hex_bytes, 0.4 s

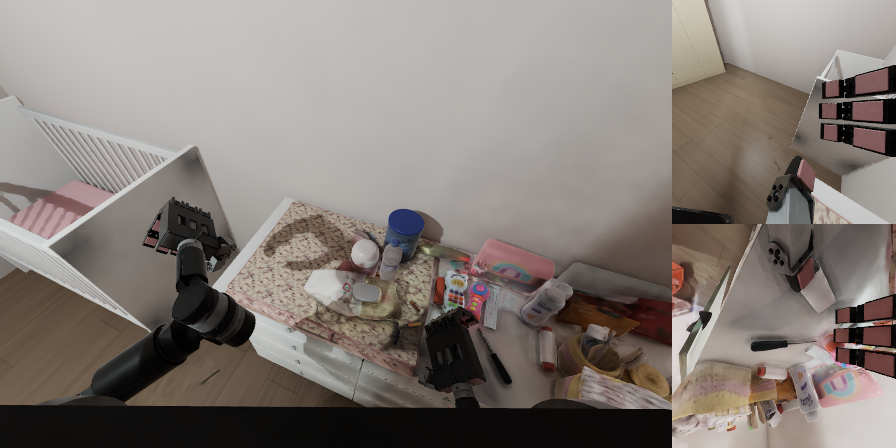R 356 837 263, -21 86 46, 70 -20 69, 83, tips -30 90 161, -3 176 199, -8 200 175, -5 220 146. L -385 584 415, 9 91 40, 92 8 -39, 61, tips -25 -98 158, -22 -160 172, -29 -182 148, -27 -201 120. Base. Camera 862, 1 73 68, 100 -1 0

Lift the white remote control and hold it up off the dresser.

9368715EC7EF7E97CC33E7EF7F580A8CD88E8778CD8A187C8C78A086F800800800800800800808800800800800800800800800800800800800800800800
